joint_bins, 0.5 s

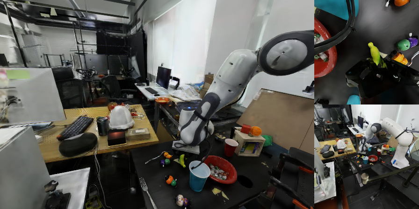R joints 13 64 -5 -100 13 164 53, 591 83 14, 0 1 -100, 82 58 1, 27. Camera 247 601 602, 70 -61 -36, -65 -76 4

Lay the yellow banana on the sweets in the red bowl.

134 83 122 96 128 115 127 0
